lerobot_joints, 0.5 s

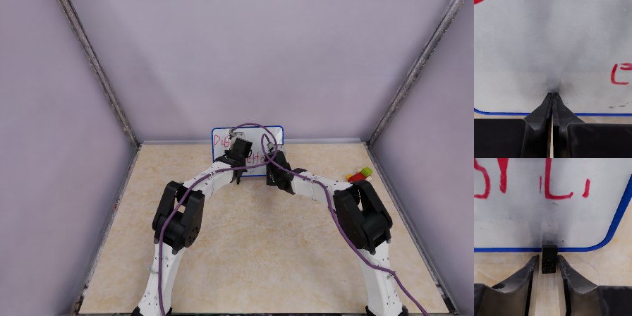R joints 29 131 94 -8 20 18, 526 -72 28, 74 2 -67, 3 -100 0, 16. L joints -27 133 107 -17 -22 -19, 557 83 70, 77 2 -64, 2 -100 -1, 0. Camera -46 72 813, 66 1 -75, 0 -100 -1
{"right_j1.pos": 28.6, "right_j2.pos": 130.6, "right_j3.pos": 94.2, "right_j4.pos": -7.7, "right_j5.pos": 20.5, "right_j6.pos": 18.2, "right_grip.pos": 18, "left_j1.pos": -27.4, "left_j2.pos": 132.9, "left_j3.pos": 106.7, "left_j4.pos": -16.8, "left_j5.pos": -21.8, "left_j6.pos": -18.6, "left_grip.pos": 0}

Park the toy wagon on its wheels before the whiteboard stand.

{"right_j1.pos": 29.0, "right_j2.pos": 128.2, "right_j3.pos": 92.0, "right_j4.pos": -8.7, "right_j5.pos": 20.5, "right_j6.pos": 18.2, "right_grip.pos": 71, "left_j1.pos": -27.9, "left_j2.pos": 122.8, "left_j3.pos": 95.2, "left_j4.pos": -15.4, "left_j5.pos": -21.8, "left_j6.pos": -18.7, "left_grip.pos": 89}
